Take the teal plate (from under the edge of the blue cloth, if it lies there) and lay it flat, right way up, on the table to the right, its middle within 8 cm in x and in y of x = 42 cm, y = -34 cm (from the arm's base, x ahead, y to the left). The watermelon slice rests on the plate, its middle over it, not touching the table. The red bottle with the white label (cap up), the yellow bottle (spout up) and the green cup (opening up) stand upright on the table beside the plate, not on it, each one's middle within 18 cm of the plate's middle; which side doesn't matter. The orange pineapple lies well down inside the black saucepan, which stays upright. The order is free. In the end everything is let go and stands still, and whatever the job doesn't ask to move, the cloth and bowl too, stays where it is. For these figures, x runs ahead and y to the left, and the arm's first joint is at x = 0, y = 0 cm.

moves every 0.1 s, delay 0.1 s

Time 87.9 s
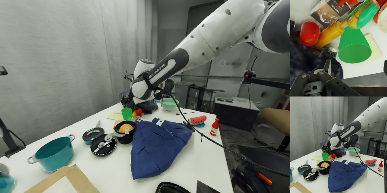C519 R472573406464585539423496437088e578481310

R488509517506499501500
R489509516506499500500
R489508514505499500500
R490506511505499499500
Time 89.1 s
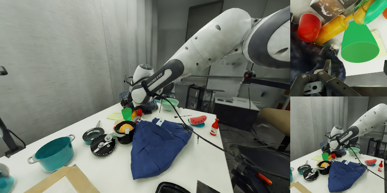C519 R469576411463582543424500435088e576487312

R499497500
R501498499
R502499498
R503501498
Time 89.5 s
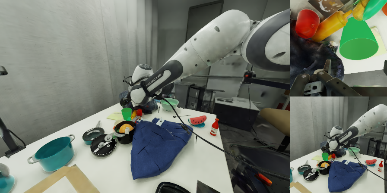C519 R468575411462582544424500435088e576488312

R503501498
R503501498
R503501498
R503500498
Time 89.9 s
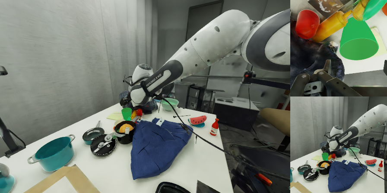C519 R468576411463582543424499435088e576488312

R502500498
R502499498
R502499499
R502499499
R502499499
R502499499
R502499499
R497512498
R491524498500499500500
R487532502
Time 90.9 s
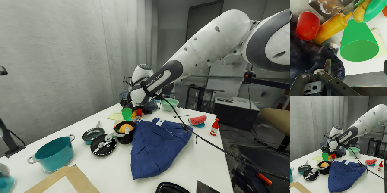C519 R469578410464583543424500435088e575490312

R482537507
R481531511
R481523513
R484514513502499503500
